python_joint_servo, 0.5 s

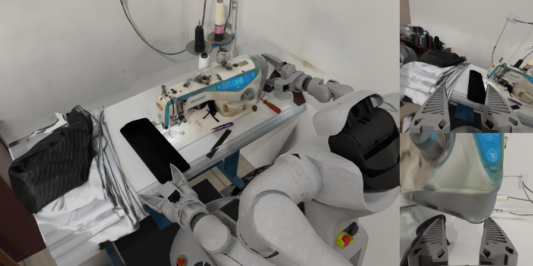R joints -95 -56 8 -104 -34 -6 3, 632 -459 142, 97 2 -23, 23 0 97, 120. L joints 142 -18 -10 -168 -17 32 -11, 352 261 178, 93 0 -37, 12 -94 31, 119. Camera -185 477 1000, 56 -39 -73, -58 -81 -1
right.servo_j([-1.652, -0.982, 0.148, -1.809, -0.590, -0.101, 0.058])
right.gripper.move(0.120)
left.servo_j([2.477, -0.314, -0.171, -2.937, -0.304, 0.551, -0.199])
left.gripper.move(0.119)

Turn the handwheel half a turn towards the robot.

right.servo_j([-1.790, -0.978, 0.267, -1.909, -0.605, -0.122, 0.066])
right.gripper.move(0.114)
